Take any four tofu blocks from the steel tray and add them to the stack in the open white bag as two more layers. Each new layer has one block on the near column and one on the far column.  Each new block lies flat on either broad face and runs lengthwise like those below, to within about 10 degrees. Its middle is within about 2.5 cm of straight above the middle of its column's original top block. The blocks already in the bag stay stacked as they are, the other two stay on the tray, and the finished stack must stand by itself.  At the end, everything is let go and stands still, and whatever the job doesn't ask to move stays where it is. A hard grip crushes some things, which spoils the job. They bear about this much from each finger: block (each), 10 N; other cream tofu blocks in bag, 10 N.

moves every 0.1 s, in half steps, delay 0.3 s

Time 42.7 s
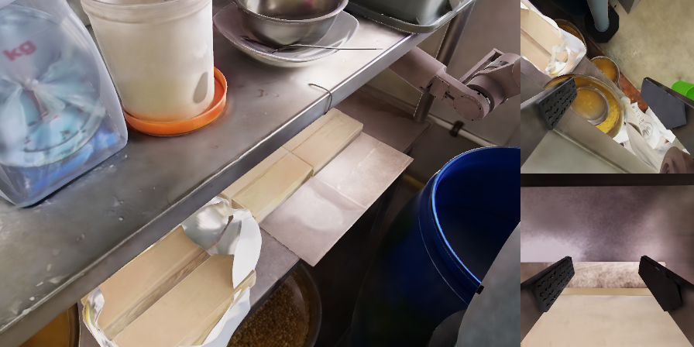C547 R519677480461585536567500574082e606616406 L442589252507600502503501400082e419561213

R506548495
R515526484
R525510477
R531506474
R534504471497500497500
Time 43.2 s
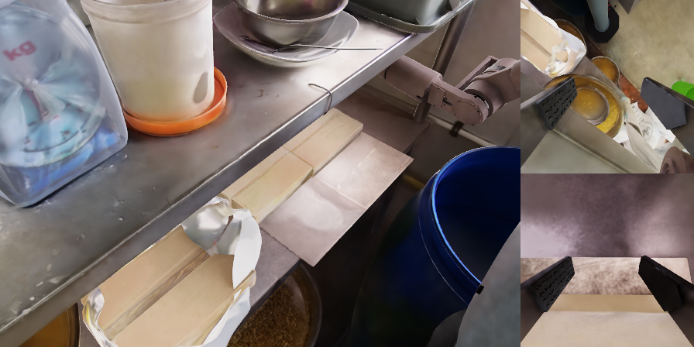C547 R519688479461585536567499574082e606618404 L442589252507600502503501400082e419561213

R535502470495500494500
R542500463488500487500
R550500456484500482500
R553498454484500480500
R555498454484500480500
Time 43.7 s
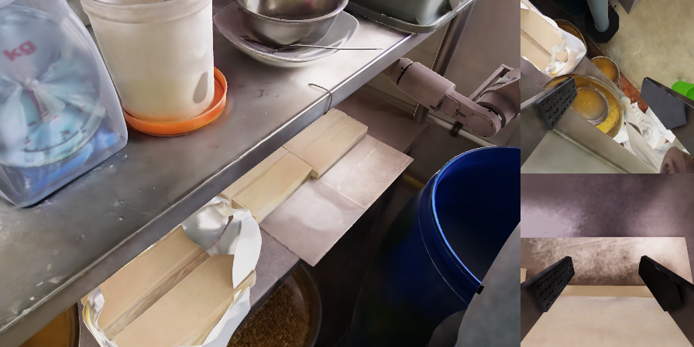C547 R526688473463586534567500574082e613622402 L442589252507600502503501400082e419561213

R553496454484500482500
R553496454484500482500
R555496454482500481500
R554496452482500481500e494496503
R553496454482500481500e493498501
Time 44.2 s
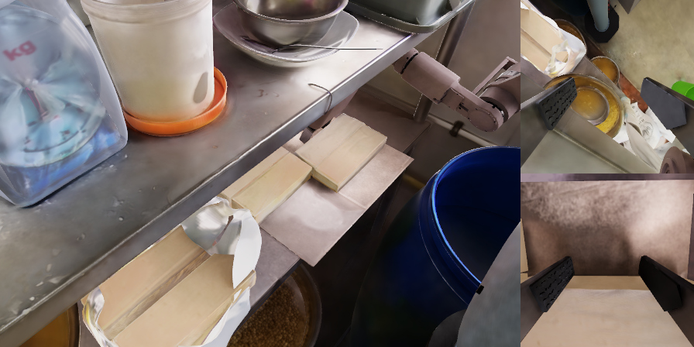C547 R540687461478595520568500574082e614621404 L442589252507600502503501400082e419561213

R550496456484500482500
R537496466488500487500
R525498477492500491500
R512498489
R504500496
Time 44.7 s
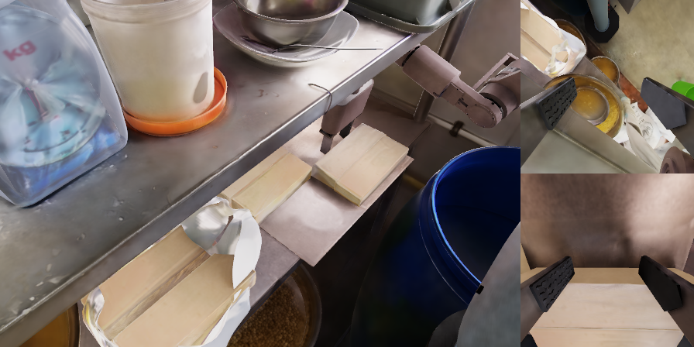C547 R553687449494600506568500574082e613620405 L442589252507600502503501400082e419561213

hold
hold
R501498507497500503460
R502494514493500507460
R500488530484500515469
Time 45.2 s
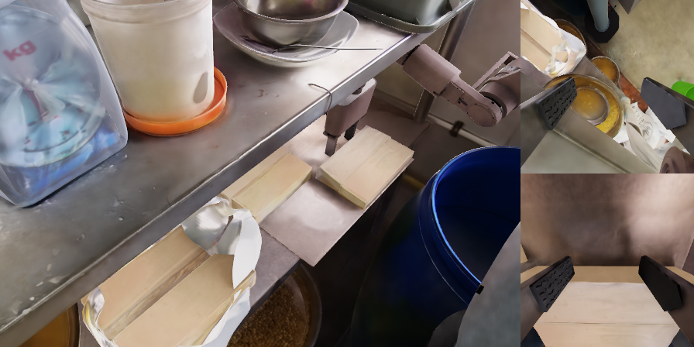C547 R555686447496600503568500573082e614619406 L442589252507600502503501400082e419561213

R500484541477500519482
R509482536484500518491
R513482523492498515500
R521488511506494519500
R523488504516496523500
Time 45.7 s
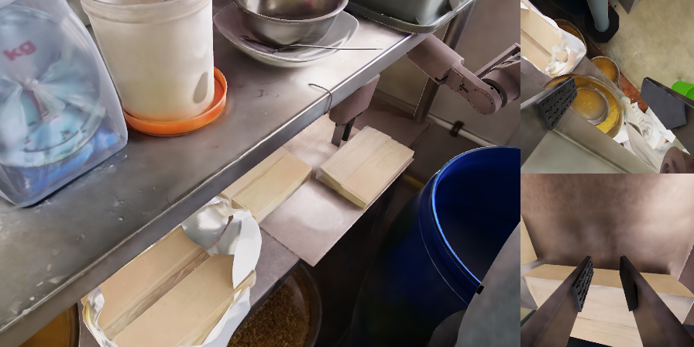C547 R556685452487599490566516574032e616616410 L442589252507600502503501400082e419561213

R547486495522486526500
R567480492523478531500
R580480491522468526500
R584482490519458520500
R578488493517450512500
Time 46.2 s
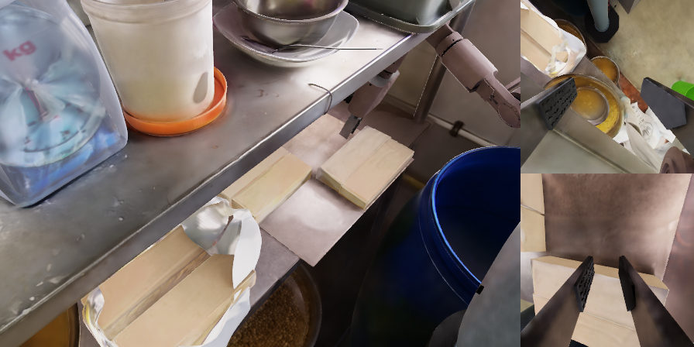C547 R562679454466594498554522581030e634622407 L442589252507600502503501400082e419561213

R572494495517444506500
R561498498517440503500
R557504499517440501500
R554504499518438499500
R552504498520438501500
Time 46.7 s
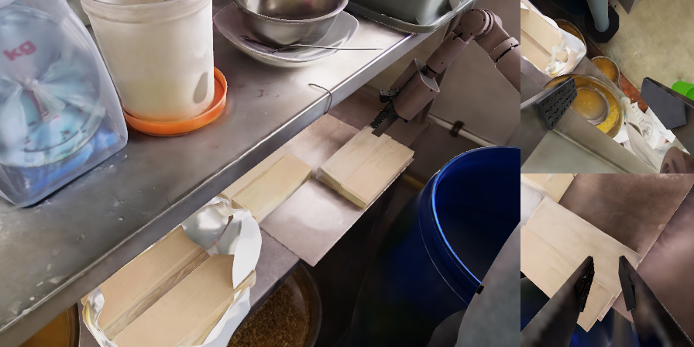C547 R580675452454588494508511599030e659622404 L442589252507600502503501400082e419561213

R552504498518438502500
R552506498518440502500
R545504499515448502500
R537504498513458502500
R524502499510472502500
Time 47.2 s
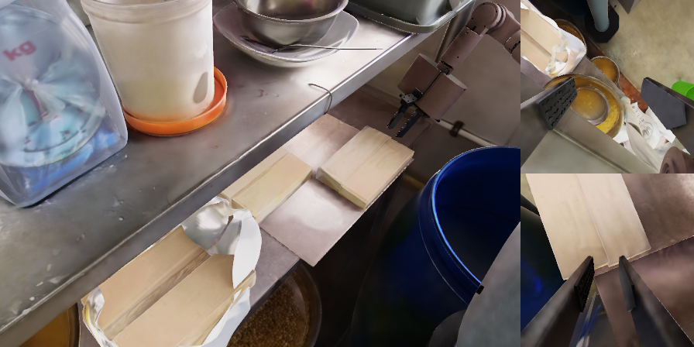C547 R593676451459590485451492587030e668614409 L442589252507600502503501400082e419561213

R517502501506482500500
R508502500503492500500
hold
hold
hold
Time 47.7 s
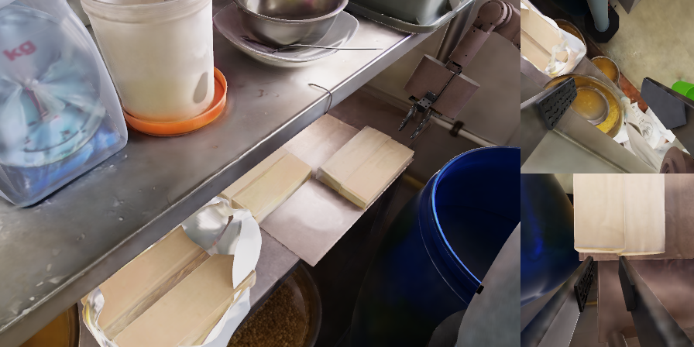C547 R600677451463591481427484567030e672610410 L442589252507600502503501400082e419561213

hold
R499510499
R497522494
R496540493
R496556493
R489542485
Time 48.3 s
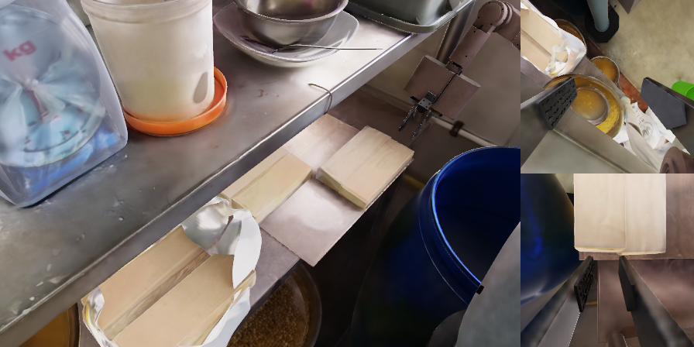C547 R600678451463591482428484567030e672611410 L442589252507600502503501400082e419561213

R484524480
R478510477
R477504472
R465500459497500497500
R455500446496500496500
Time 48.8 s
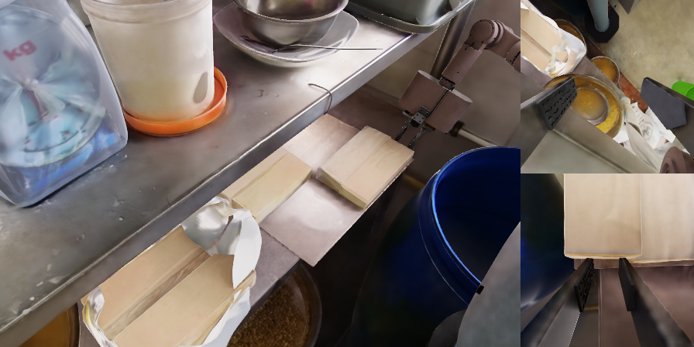C547 R598687448463591482428484567030e670615407 L442589252507600502503501400082e419561213

R446500439496500496500
R441500434496498496500
R440500433
R440498433
R443500436
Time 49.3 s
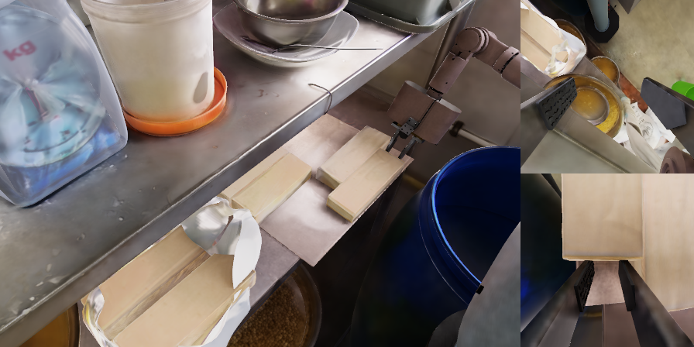C547 R588688436466592480428489569030e666619404 L442589252507600502503501400082e419561213

R446500439
R461500455
R474500469
R488500487
R495500494
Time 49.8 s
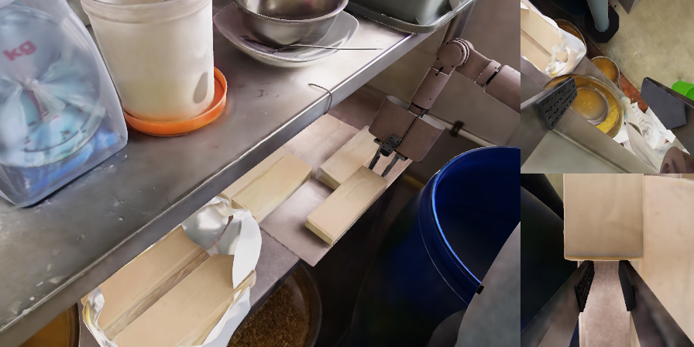C547 R574688421467592479428489568030e659624400 L442589252507600502503501400082e419561213

hold
hold
R509490497500500500540
R517480498500500500540
R521468499494500505530
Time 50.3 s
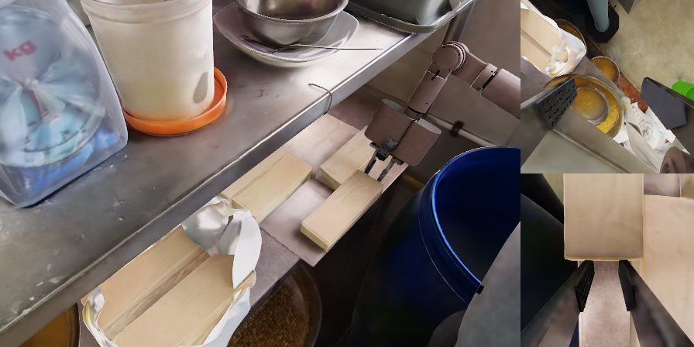C547 R572688418467592479427489568030e658625399 L442589252507600502503501400082e419561213

R521460499488498508513
R509454495477498516505
R493452490467498526500
R471460466468498530500
R452470446472498532500
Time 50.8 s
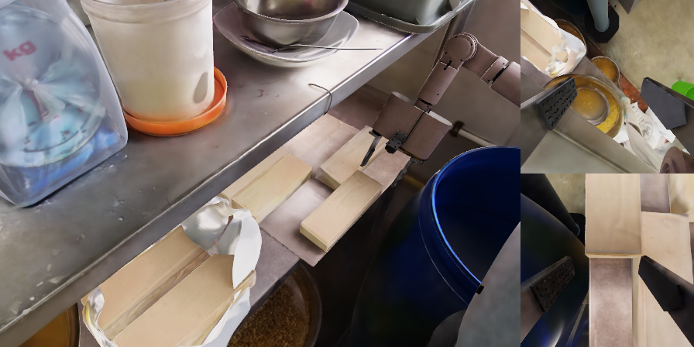C547 R574680416462588472427490568082e661624400 L442589252507600502503501400082e419561213

R436478423476496533500
R428484414480496535500
R431488417485496531500
R438490424485496528500
R452498446488496519500
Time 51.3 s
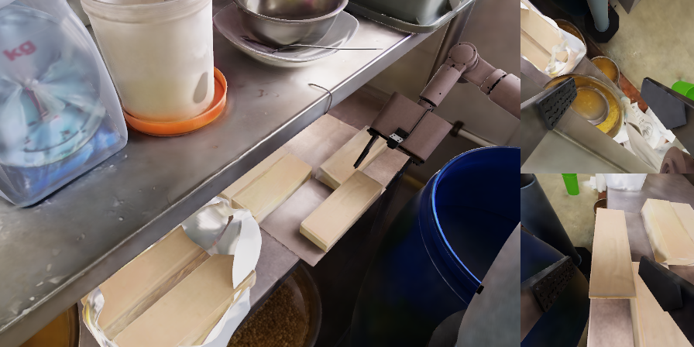C547 R564672404442565451427486567082e659628395 L442589252507600502503501400082e419561213

R464508465491498514500
R475518488496500507500
R484524501
R493516504
R499506501
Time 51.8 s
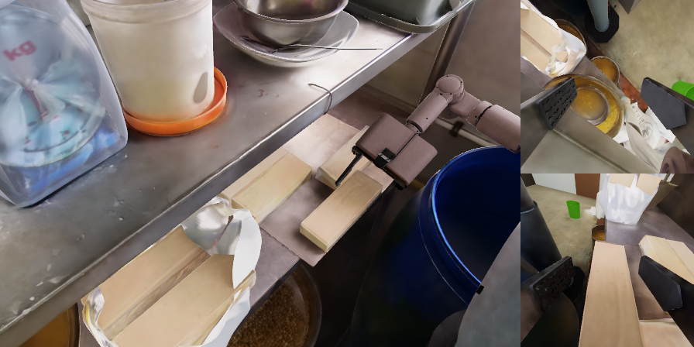C547 R552672390433548443428479567082e653635385 L442589252507600502503501400082e419561213

hold
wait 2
R496510501
R490522501
R490526504
R490526507
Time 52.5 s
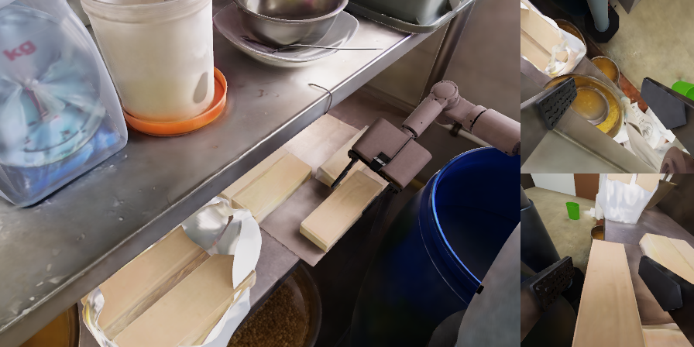C547 R550675390433548443429479567082e651636384 L442589252507600502503501400082e419561213

R487524512
R485524514
R491526508493500493500
R497528503488500487500
R500526500482500481500
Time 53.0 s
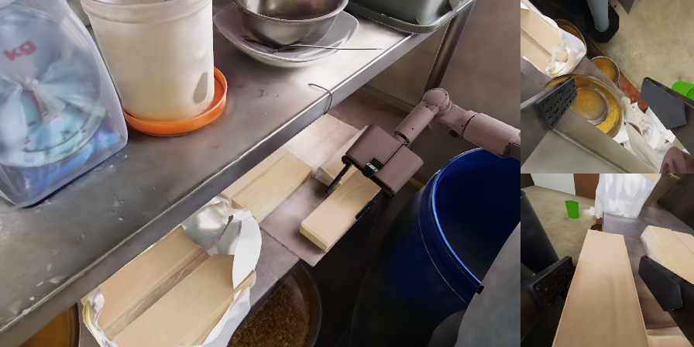C547 R548681392433548443429479567082e646636385 L442589252507600502503501400082e419561213

R501524499478500477500
R499512499488500487500
hold
hold
hold
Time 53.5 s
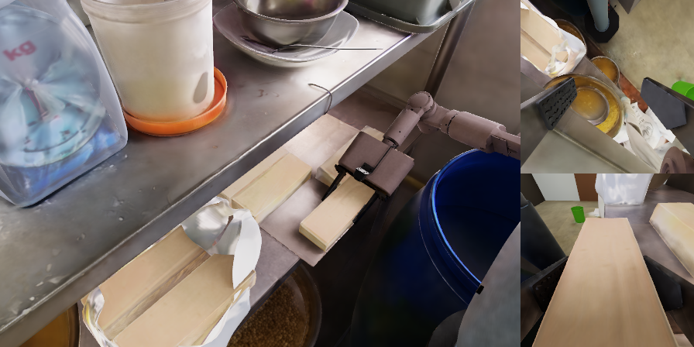C547 R547688392439549437427498569083e639634390 L442589252507600502503501400082e419561213

hold
R500500500500500500495
R500500500500500500495
R500500500500500500495
R500500500500500500495
R500500500500500500495
hold
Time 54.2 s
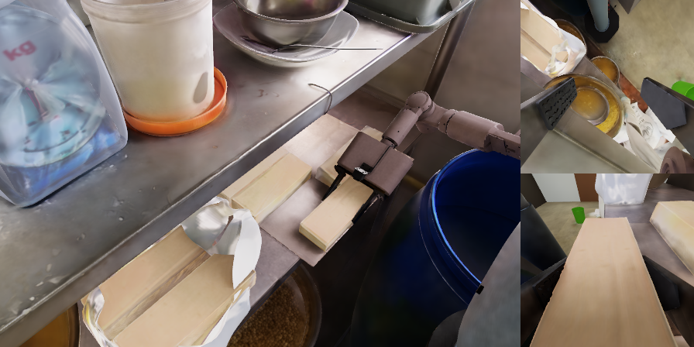C547 R547688392440549437427499569078e638634391 L442589252507600502503501400082e419561213

hold
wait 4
R500488500
R500476500
R501456499
R500440500
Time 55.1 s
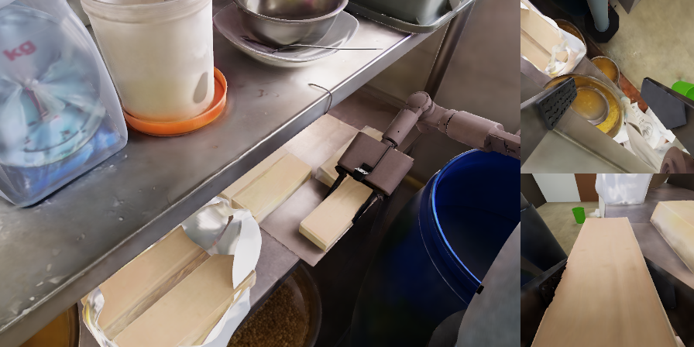C547 R547688392440549437427500569075e639634391 L442589252507600502503501400082e419561213

R500450500
R500464500
R500480500
R500492500
hold
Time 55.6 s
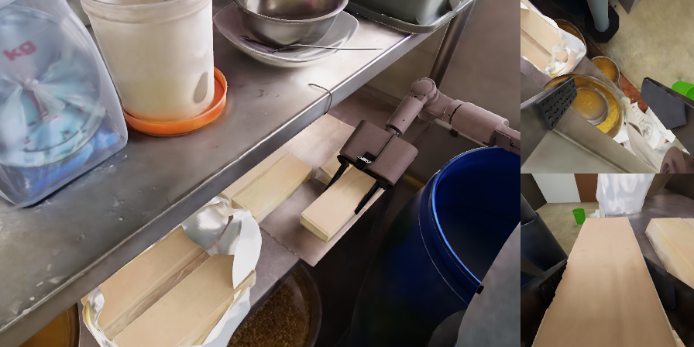C547 R547678392440549437427500569075e641633391 L442589252507600502503501400082e419561213

hold
R494488497
R488480492499500501500
R472458485496500504500
R460440480496500504500
R446416474496500507500
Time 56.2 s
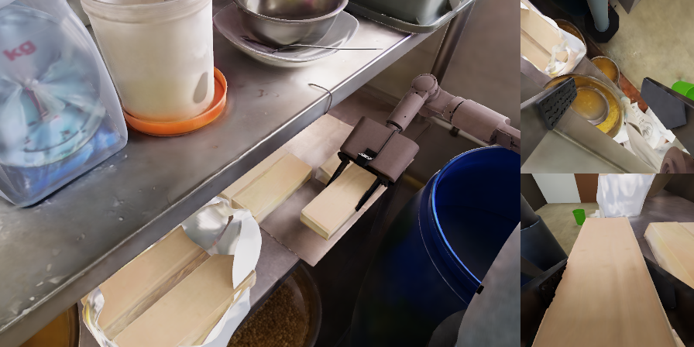C547 R547675392440549437427500569075e641633391 L442589252507600502503501400082e419561213

R437402468494500508500
R429396462493498510500
R425398458494500511500
R421402451492500512500
R420408446491500511500
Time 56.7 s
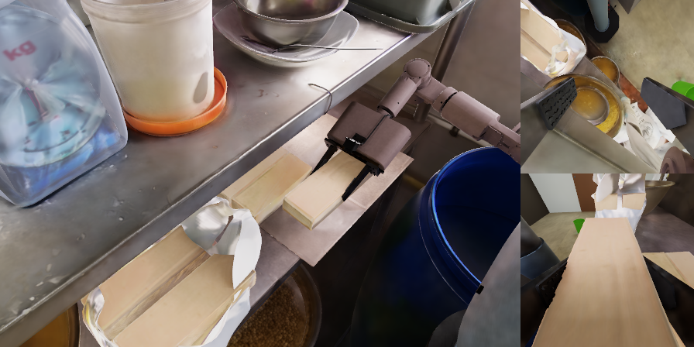C547 R534656385438543435428501569075e633634390 L442589252507600502503501400082e419561213

R417414443490500512500
R416418439490500515500
R412426432488500514500
R409432429490500512500
R403442429490500510500
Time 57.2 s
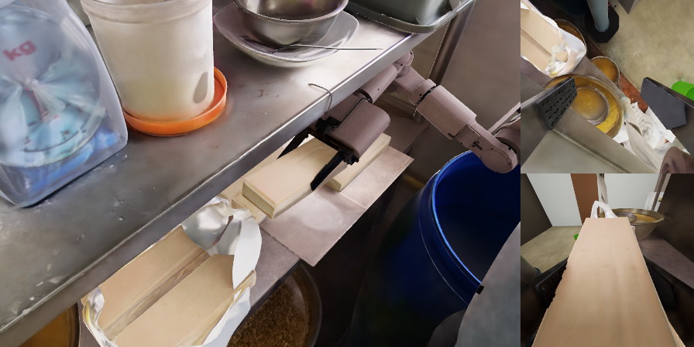C547 R514633373434532432428500570075e617633386 L442589252507600502503501400082e419561213

R399452427491500508500
R394464427493500507500
R391472427494500505500
R388482427
R386488428
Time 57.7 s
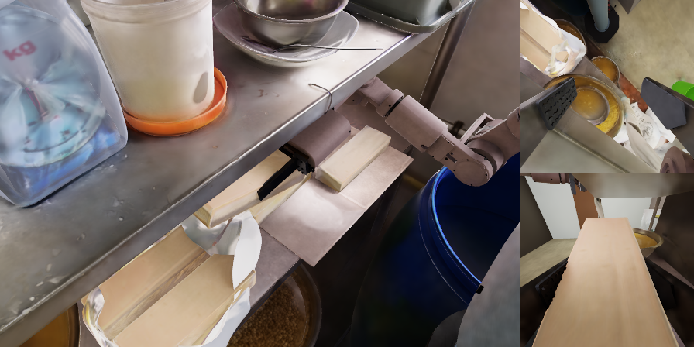C547 R490620355431521430429500570075e599630376 L442589252507600502503501400082e419561213

R391498430501500499500e433452481
R393504433503500497500e435448489
R416528448510500493500
R438546460513500488500
R465562478518500484500
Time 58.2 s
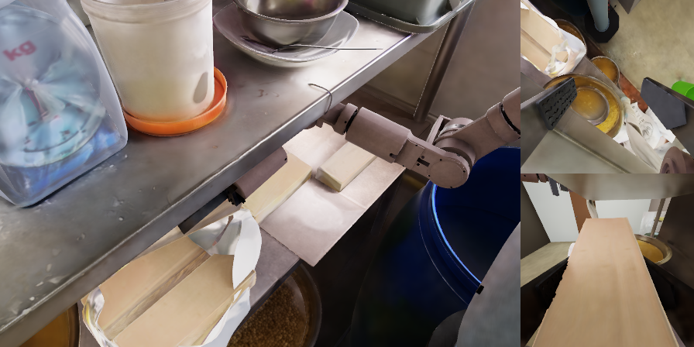C547 R462619338431520430429501571075e582621368 L442589252507600502503501400082e419561213

R483568488519500482500e482474522
R493566496519500482500e491478528
R499562501518498484500
R499546501515498489500
R499532501510500490500
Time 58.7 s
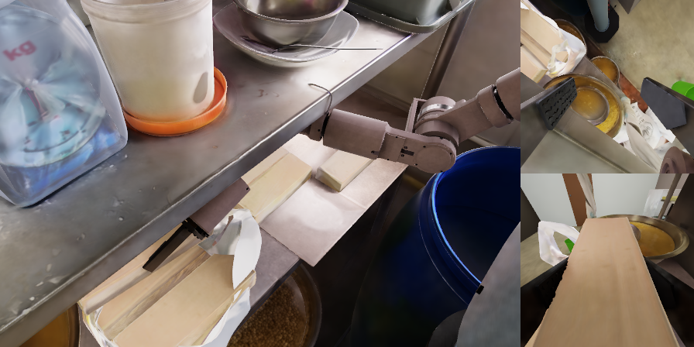C547 R451634331435538435429500571075e573612368 L442589252507600502503501400082e419561213

R499522499504500496500
R499520499
R499512499e502498511
Re502496511
hold
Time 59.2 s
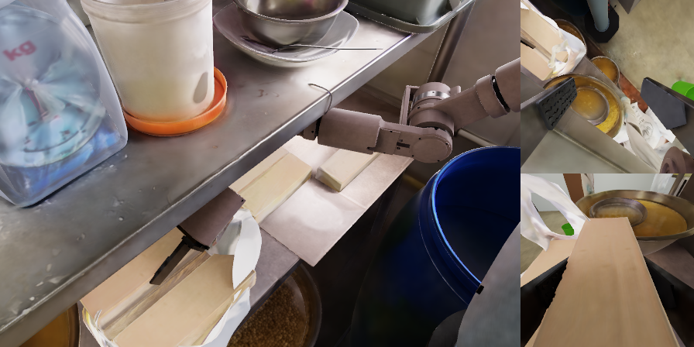C547 R451645331439549438429500570075e571609371 L442589252507600502503501400082e419561213

hold
hold
R500498500501500499508
R500498500501500499508
hold
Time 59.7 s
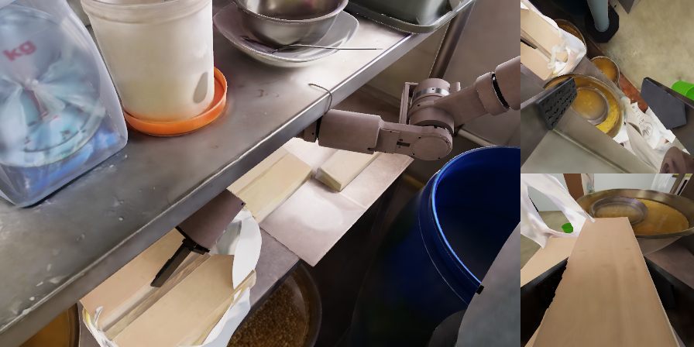C547 R451646331439549438429500570075e571609372 L442589252507600502503501400082e419561213

hold
hold
hold
hold
hold
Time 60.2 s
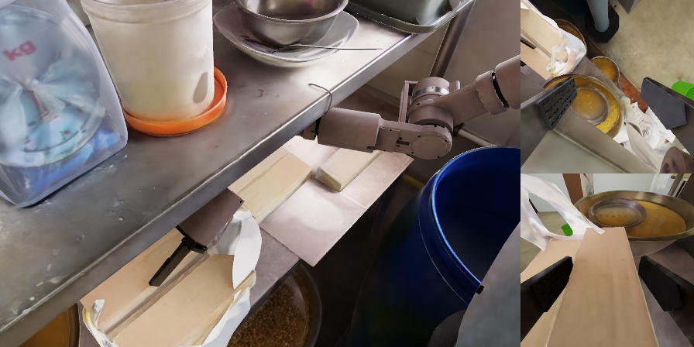C547 R450644331438549438429500570082e571609372 L442589252507600502503501400082e419561213

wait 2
R503490503499500501500
R505478506
R510460510491500508500
R514446515487500515500
R532454520487502512500
R549466523490502510500e553540530
R578486531494500505500e575550539
R601498538
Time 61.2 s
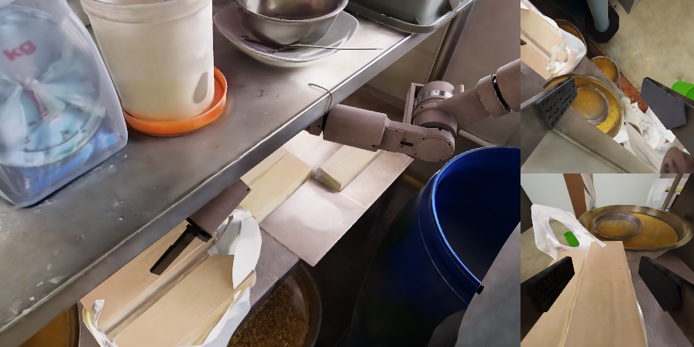C547 R453635333435541435429499570082e576612374 L442589252507600502503501400082e419561213

R616506548501502499500
R621510557
R618520568506502500500
R612524576510502499500
R602532586514502498500
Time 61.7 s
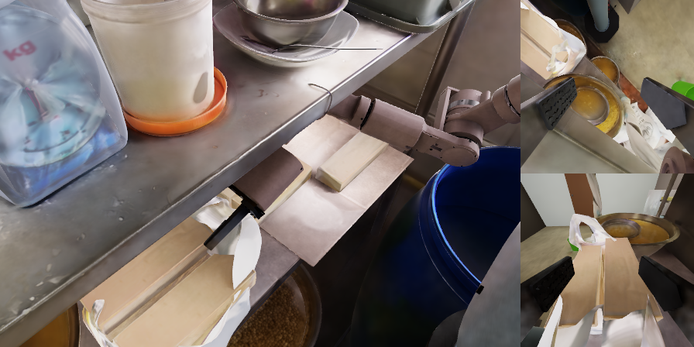C547 R475631342434536434430500571082e595624383 L442589252507600502503501400082e419561213

R593536594516502496500
R587540599517502498500
R583542601520502498500e575494537
R581544599520502495500e572490534
R579542599520502495500
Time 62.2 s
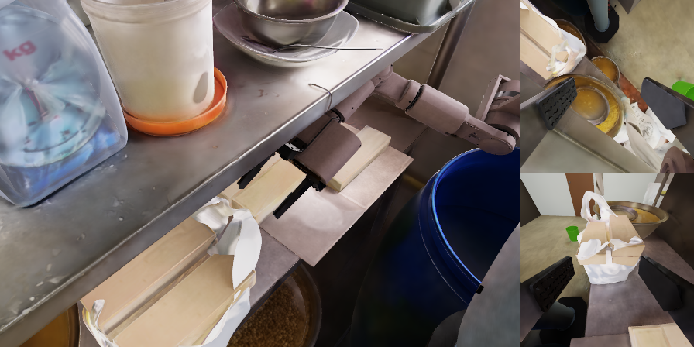C547 R501637362433543439430493571082e619628395 L442589252507600502503501400082e419561213

R580540600520504495500
R581540599520504495500
R581540599520504495500
R580540598521506494500
R580540598521506494500
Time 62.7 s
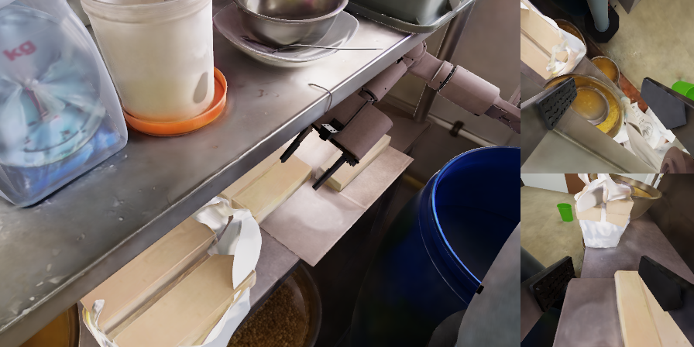C547 R522647387433554449431482570082e638624404 L442589252507600502503501400082e419561213

R580542598521506494500
R580540598523506492500
R580540598523506492500
R580538598523508489500
R579538596522508488500
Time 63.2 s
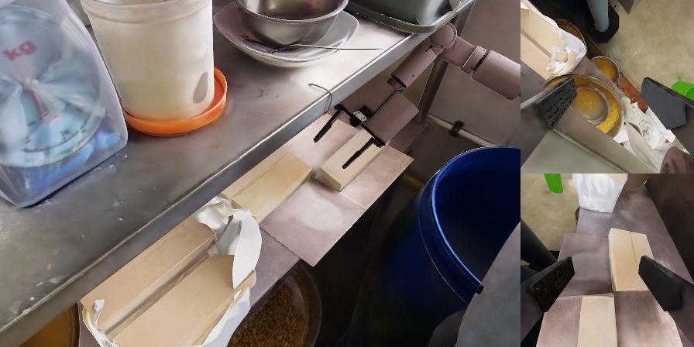C547 R542657411435566463433471568082e655618409 L442589252507600502503501400082e419561213

R579538596523508487500e538480503
R579538596522508485500e534482501
R575536595522508485500
R575536595523510484500
R572534592526510481500
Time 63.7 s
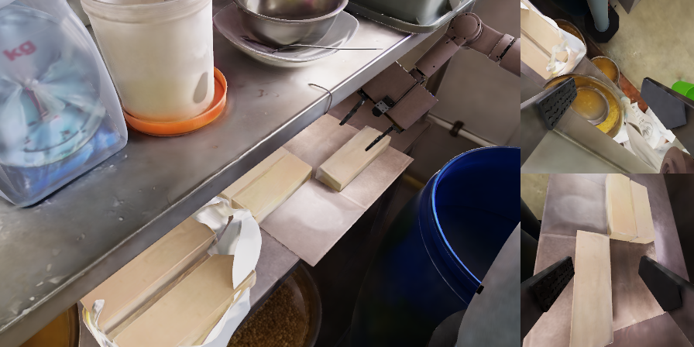C547 R561666436440578482434463565082e668612411 L442589252507600502503501400082e419561213

R571532587528512480500
R557526570526512478500
R545520554525510480500
R527510535519508485500
R515506519512506489500
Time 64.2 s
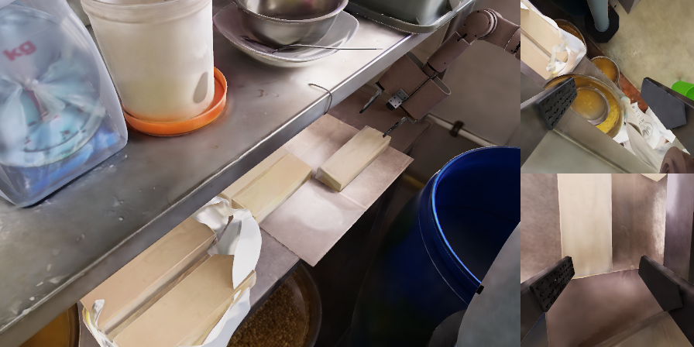C547 R579675460453588506434460563082e674606412 L442589252507600502503501400082e419561213

R504502507506502495500
R500500503
hold
hold
R499510496499500499460
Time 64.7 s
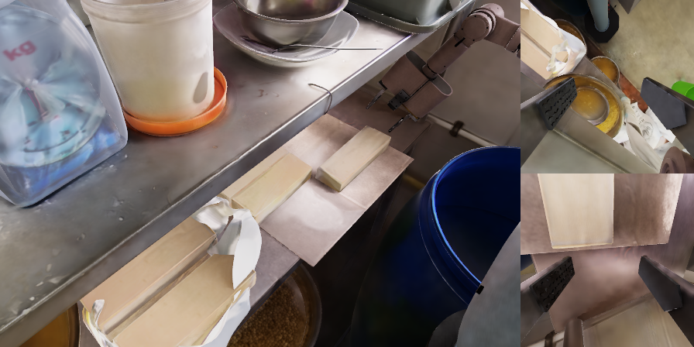C547 R585677467463591519433459562082e675605413 L442589252507600502503501400082e419561213

R499520493494500497460
R497540491489498494469
R497554491486498491482
R486540485492500494492
R478522482494500497500
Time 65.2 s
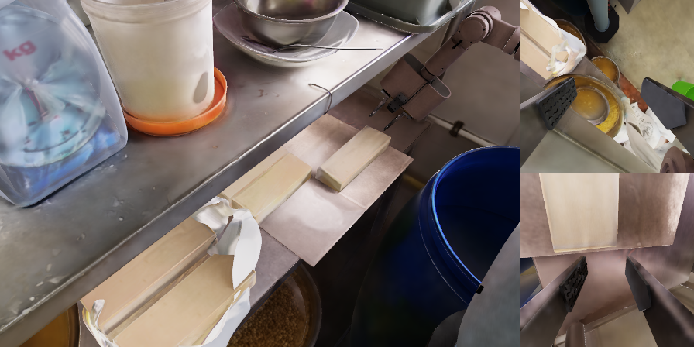C547 R585680466464592517432462563042e673606413 L442589252507600502503501400082e419561213

R478508477
R478502474497500500500
R475500458489498500500
R468500442482496501500
R460498431482496501500
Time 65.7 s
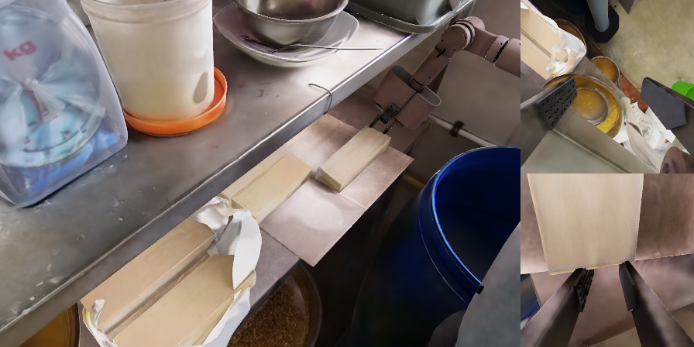C547 R582688462469594511430469565031e665611413 L442589252507600502503501400082e419561213

R460500425483496499500
R459500424492496500500
R457498428
R468498445
R479500462
